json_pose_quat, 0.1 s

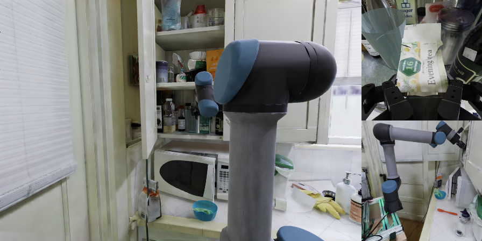R 611 -203 460, 58 -49 -65, -64 -77 1, 62. Camera -155 427 539, 84 -53 -10, -53 -85 0
{"arm": {"position": [0.611, -0.203, 0.460], "rotation": [0.146, 0.854, -0.306, 0.394], "gripper": 0.062}}

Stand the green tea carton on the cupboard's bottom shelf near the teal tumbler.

{"arm": {"position": [0.634, -0.225, 0.456], "rotation": [0.146, 0.854, -0.307, 0.394]}}
